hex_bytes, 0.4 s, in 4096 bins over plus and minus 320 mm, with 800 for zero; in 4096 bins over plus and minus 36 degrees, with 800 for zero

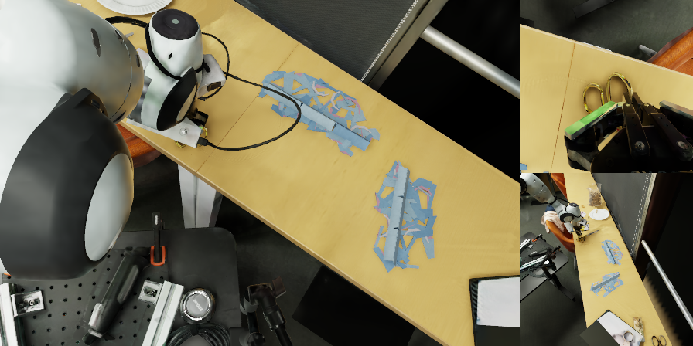R -62 833 411, -3 100 -1, -96 -3 29, 8. Camera 852, 14 93 35, 99 -15 0

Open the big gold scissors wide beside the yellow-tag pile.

7FE8047FE7FC7FF807FFF
